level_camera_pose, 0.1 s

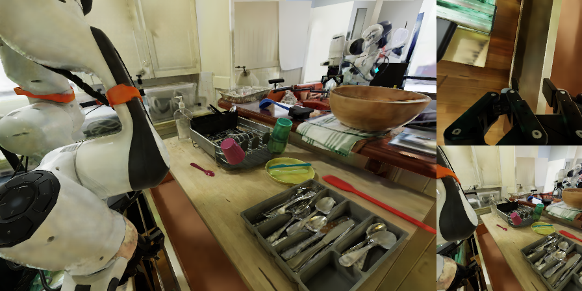R -195 428 258, 0 92 38, 74 -26 62, 35. Camera 437, -3 44 90, 100 6 0
R451607314500592538574474562035

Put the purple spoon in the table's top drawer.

R460594331513594531570469565035
